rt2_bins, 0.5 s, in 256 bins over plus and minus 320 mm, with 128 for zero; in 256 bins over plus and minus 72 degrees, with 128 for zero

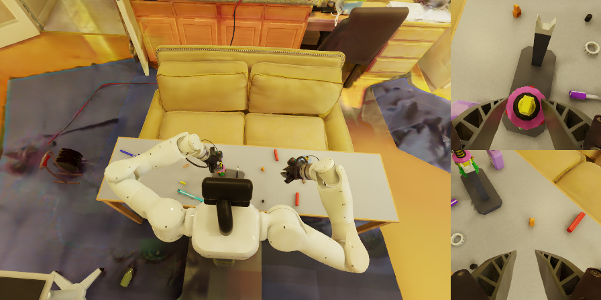R 334 -285 396, 35 43 -83, 78 -63 0, 21. L 383 52 333, 4 -50 -87, -100 -6 -1, 39. Camera -164 -8 1500, 49 3 -87, 6 -100 0

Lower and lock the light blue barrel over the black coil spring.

0 140 112 118 101 111 102 0 124 149 143 128 128 140 137
